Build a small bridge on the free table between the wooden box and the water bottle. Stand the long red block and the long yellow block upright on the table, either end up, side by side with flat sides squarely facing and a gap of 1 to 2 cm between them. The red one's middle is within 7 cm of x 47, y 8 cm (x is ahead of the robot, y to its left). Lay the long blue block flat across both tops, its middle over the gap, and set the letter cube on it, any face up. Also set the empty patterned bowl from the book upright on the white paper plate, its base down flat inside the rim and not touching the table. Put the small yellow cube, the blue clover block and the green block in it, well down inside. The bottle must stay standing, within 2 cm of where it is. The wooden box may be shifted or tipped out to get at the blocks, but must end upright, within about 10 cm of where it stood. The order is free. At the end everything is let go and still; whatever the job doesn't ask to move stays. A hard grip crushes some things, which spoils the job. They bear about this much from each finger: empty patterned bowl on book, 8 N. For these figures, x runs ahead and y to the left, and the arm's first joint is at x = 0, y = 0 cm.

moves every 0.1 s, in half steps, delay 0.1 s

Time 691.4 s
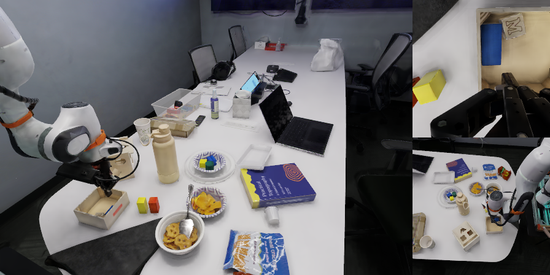C532 R407648397500600500405500532000e398487340

R508566517
R506560511
R503540508
R501522507
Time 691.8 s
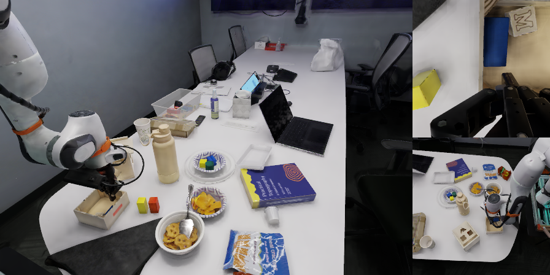C532 R408656398500600499405500530000e399492346

R499508506
R499500506
R500498504
hold
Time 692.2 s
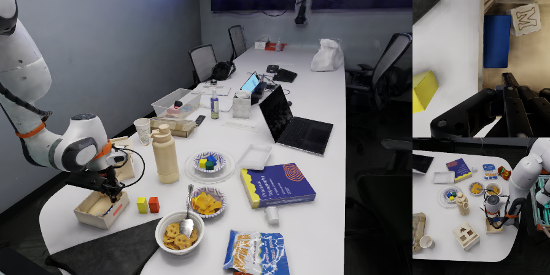C532 R408658398500600499405500530000e399494347

R502510501
R502522501
R502530501
R502536501
